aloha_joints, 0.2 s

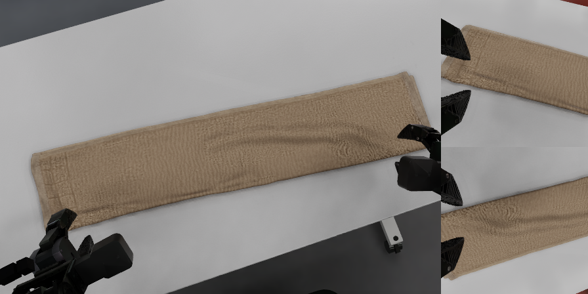R joints 39 -59 -14 -127 10 30 34, 379 -384 71, 55 15 -82, 81 -32 49, 45. L joints 0 54 -33 -136 -30 57 -39, 418 213 74, 58 -17 -80, -81 -22 -54, 44. Camera 147 41 1084, 32 -10 -94, -31 -95 0
[-0.005, 0.936, -0.584, -2.372, -0.530, 0.999, -0.687, 0.46, 0.686, -1.035, -0.252, -2.216, 0.172, 0.519, 0.598, 0.47]

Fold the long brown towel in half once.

[-0.121, 0.940, -0.716, -2.327, -0.608, 1.015, -0.780, 0.45, 0.660, -1.098, -0.188, -2.216, 0.214, 0.568, 0.607, 0.46]
